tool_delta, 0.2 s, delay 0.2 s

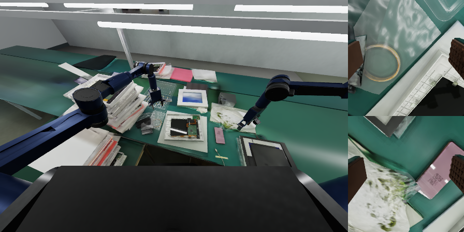R 458 557 352, 7 100 -3, -87 5 -49, 74. L -142 604 580, 1 100 0, 88 -1 48, 75. Base. Camera 721, 0 78 63, 100 1 0

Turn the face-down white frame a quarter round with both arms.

R434590546504498446501 L500500500500500500500 B500500501
